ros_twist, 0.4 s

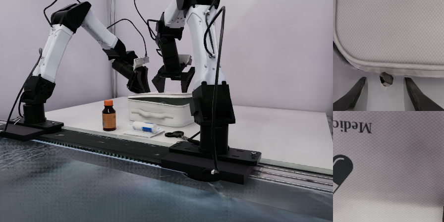R 338 -36 108, 46 1 -89, 0 -100 0, 85. L 423 134 88, 8 -86 -51, -98 1 -18, 27. Camera -570 -490 237, 87 46 -19, 47 -88 0

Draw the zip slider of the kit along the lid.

right_twist: {linear: {x: -0.001, y: 0.001, z: 0.000}, angular: {x: 0.00, y: 0.00, z: 0.00}}
right_gripper: {position: 0.086}
left_twist: {linear: {x: 0.000, y: 0.002, z: -0.001}, angular: {x: 0.00, y: 0.00, z: 0.02}}
left_gripper: {position: 0.008}
